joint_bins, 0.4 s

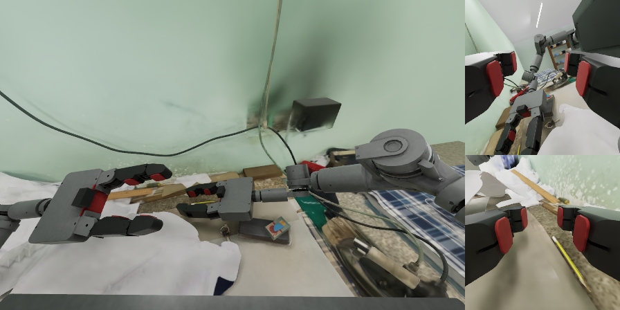R joints -2 102 -52 -49 68 -37 48, 565 199 56, 15 95 -27, 98 -17 -5, 73. L joints -49 33 115 -109 -32 -97 4, 386 180 297, -2 -98 18, -91 -5 -41, 106. Torso joints 501. Base. Camera 131 -1 597, 82 1 -58, 1 -100 0

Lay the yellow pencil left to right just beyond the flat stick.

120 122 144 126 111 136 126 179 128 128 128 128 128 128 128 255 128 128 128 128
